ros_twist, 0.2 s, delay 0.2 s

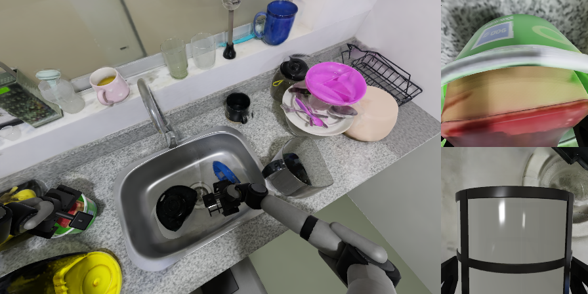R 411 -185 48, 5 42 -91, 99 -11 1, 89. L 576 281 239, 19 24 -95, -71 70 4, 89. Camera 276 -129 833, 42 -20 -89, -45 -89 -1

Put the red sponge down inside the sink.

right_twist: {linear: {x: 0.003, y: 0.004, z: 0.000}, angular: {x: 0.00, y: 0.00, z: 0.00}}
right_gripper: {position: 0.044}
left_twist: {linear: {x: 0.000, y: 0.000, z: 0.000}, angular: {x: 0.00, y: 0.01, z: 0.00}}
left_gripper: {position: 0.034}
